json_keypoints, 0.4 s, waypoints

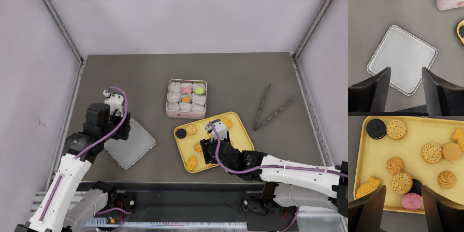R 189 -91 98, 74 32 -60, 39 -92 0, 56. L 238 241 197, 73 -19 -66, -25 -97 0, 50. Camera -159 13 965, 49 4 -87, 1 -100 -4
{"right": {"points": [100.3, -129.2, 169.8, 173.7, -56.4, 98.0, 203.5, -126.3, 97.7]}, "left": {"points": [150.0, 263.4, 275.7, 228.9, 207.2, 196.7, 246.4, 275.1, 196.9]}}

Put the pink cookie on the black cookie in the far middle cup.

{"right": {"points": [70.9, -144.1, 141.6, 154.5, -80.7, 72.0, 175.1, -154.3, 71.8]}, "left": {"points": [150.2, 264.4, 275.5, 227.9, 207.4, 195.8, 246.2, 275.2, 196.1]}}
